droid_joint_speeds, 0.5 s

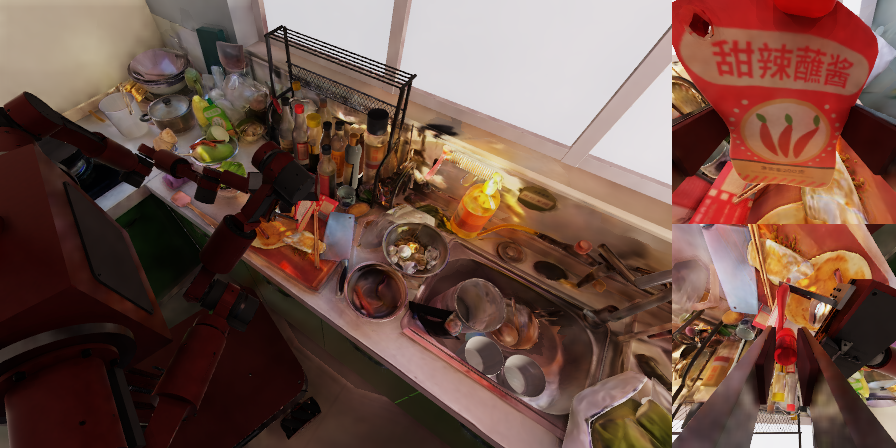R joints 149 -135 -77 -78 -26 115 140, 466 38 259, 25 31 -92, -77 64 0, 16. L joints -105 -66 157 -113 19 21 -29, 496 57 180, 55 -82 -18, -83 -51 -23, 82. Camera 252 -449 910, 33 45 -83, 80 -60 0

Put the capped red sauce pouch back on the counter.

[0.15, 0.01, 0.01, -0.04, -0.02, 0.18, -0.03, 0.08, 0.00, 0.00, 0.00, 0.00, -0.01, 0.01, 0.00, 0.56]
